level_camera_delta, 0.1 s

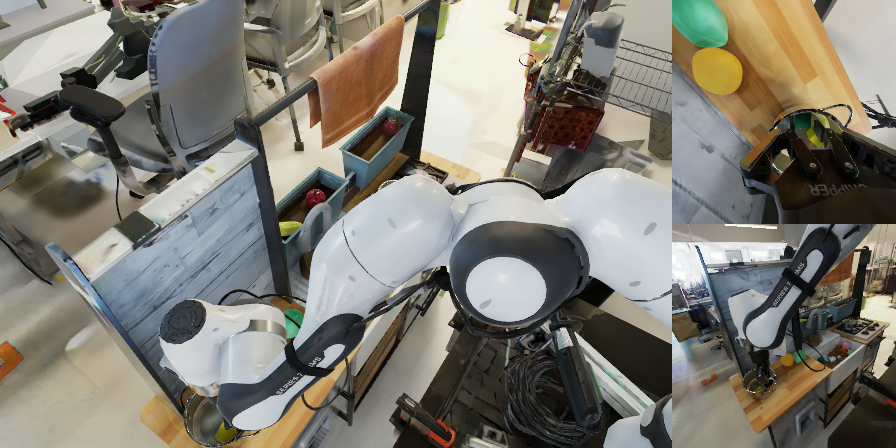R -196 885 316, 5 100 1, 35 -1 -94, 37. Camera 933, 0 74 67, 100 0 0

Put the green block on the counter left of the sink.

R498512499500500500501
